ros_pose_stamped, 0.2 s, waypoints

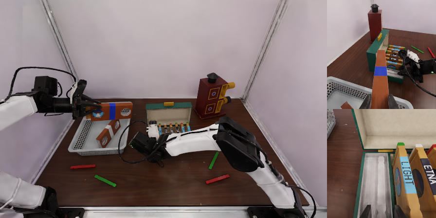R 317 53 55, 83 4 -55, 6 -100 2, 26. L 327 279 265, 34 -90 -28, -93 -35 -2, 21. Camera -176 10 659, 77 0 -63, 0 -100 0
right_pose: {position: {x: 0.3171, y: 0.0531, z: 0.0549}, orientation: {x: -0.880, y: -0.031, z: -0.474, w: 0.007}}
right_gripper: {position: 0.0262}
left_pose: {position: {x: 0.3274, y: 0.2789, z: 0.2650}, orientation: {x: 0.656, y: -0.460, z: 0.497, w: 0.334}}
left_gripper: {position: 0.0209}

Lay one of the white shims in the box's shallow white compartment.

right_pose: {position: {x: 0.3040, y: 0.0606, z: 0.0976}, orientation: {x: -0.884, y: -0.076, z: -0.461, w: 0.013}}
right_gripper: {position: 0.0256}
left_pose: {position: {x: 0.3274, y: 0.2789, z: 0.2650}, orientation: {x: 0.657, y: -0.459, z: 0.496, w: 0.333}}
left_gripper: {position: 0.0000}
